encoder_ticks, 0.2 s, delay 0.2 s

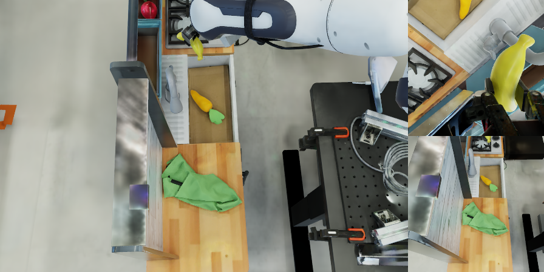R joints -3 54 -33 -86 59 142 -25, 682 -362 258, 34 -1 -94, 60 77 21, 26. Camera 643 230 1148, 0 -33 -94, -100 -1 0
2014,2665,1672,1066,2720,3662,1764,26

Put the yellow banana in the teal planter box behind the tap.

1951,2806,1703,1320,2751,3642,1928,0
